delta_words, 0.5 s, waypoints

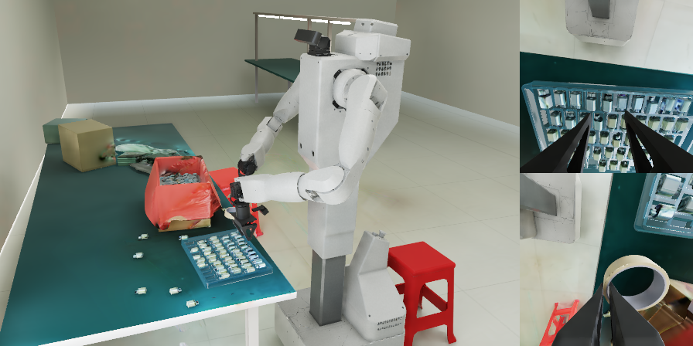R -81 888 1940, -10 99 -6, -86 -11 -50, 9. L -56 888 1691, 10 99 6, 47 1 -88, 49. Camera 951, 0 34 94, 100 0 0

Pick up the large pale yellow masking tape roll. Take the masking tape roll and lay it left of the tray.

R right 39 up 53 near 81 tipnear 29 tipright 18 close 9 L left 6 up 49 near 50 tipaway 19 ccw 28 tipright 21 open 1
